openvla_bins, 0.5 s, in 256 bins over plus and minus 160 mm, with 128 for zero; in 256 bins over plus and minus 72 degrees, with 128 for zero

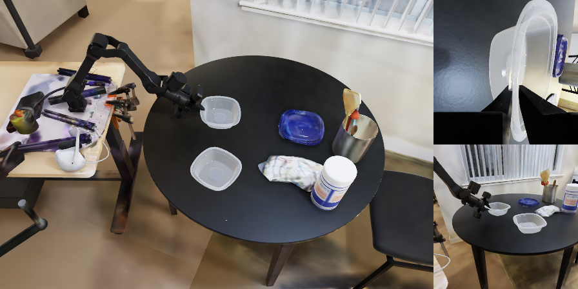R -66 -155 1400, 79 36 50, 61 -45 -65, 5. Camera 1077, 0 -62 -79

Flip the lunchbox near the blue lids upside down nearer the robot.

104 96 86 191 159 156 0
